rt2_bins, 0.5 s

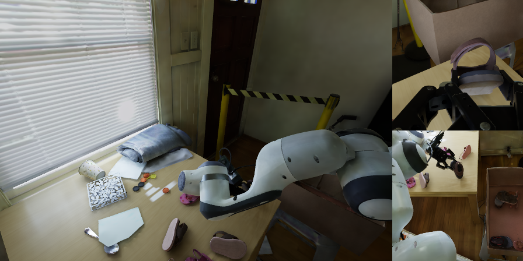R 557 192 100, -13 -88 -46, -98 17 -5, 54. Camera 176 702 754, 73 -45 -52, -51 -86 3

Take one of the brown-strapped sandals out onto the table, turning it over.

0 129 135 122 136 126 129 213
